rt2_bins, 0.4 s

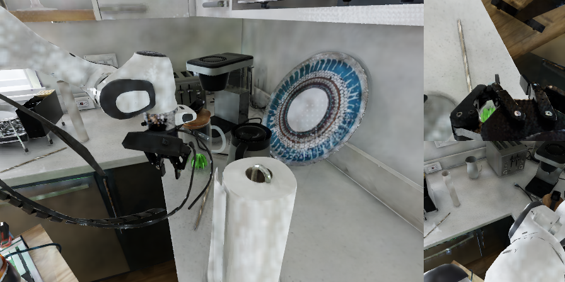R 456 -129 93, 1 2 -100, -42 91 1, 45. Camera 145 -569 514, 65 56 -51, 64 -76 -2

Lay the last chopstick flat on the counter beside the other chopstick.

0 114 163 133 127 128 121 128
